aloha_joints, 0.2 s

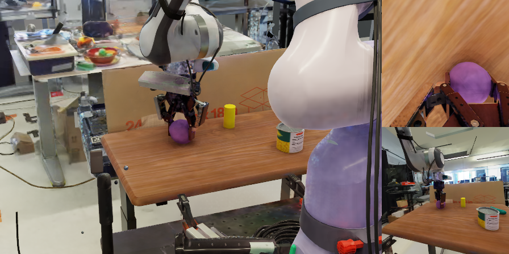R joints 4 33 3 -113 -3 146 54, 605 74 21, -1 1 -100, 70 71 0, 55. Camera -579 413 581, 88 -27 -40, -29 -96 0
[0.064, 0.584, 0.054, -1.972, -0.052, 2.549, 0.945, 0.62]

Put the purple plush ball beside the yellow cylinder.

[0.055, 0.536, 0.054, -1.978, -0.047, 2.508, 0.937, 0.17]
